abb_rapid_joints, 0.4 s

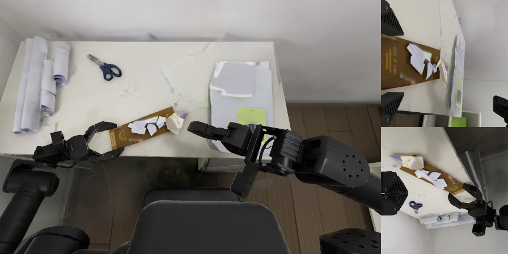R joints -12 -67 30 -151 30 1 43, 317 3 187, 38 77 -51, 19 48 86, 0. L joints 30 52 10 -96 37 -17 -62, 331 272 23, 39 -87 -29, -91 -40 -2, 90. Camera 147 9 724, 30 0 -95, 1 -100 0
T_ROB_R: MoveAbsJ [-11.7,-67.3,30.1,-150.5,29.6,0.8,42.8], vmax, fine, tool0;
T_ROB_R: g_MoveTo 0.0;
T_ROB_L: MoveAbsJ [30.3,52.1,10.2,-95.6,37.1,-17.3,-62.2], vmax, fine, tool0;
T_ROB_L: g_MoveTo 90.1;

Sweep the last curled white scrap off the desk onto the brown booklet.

T_ROB_L: MoveAbsJ [28.9,51.7,9.1,-94.6,36.6,-17.5,-62.5], vmax, fine, tool0;
T_ROB_L: g_MoveTo 70.0;
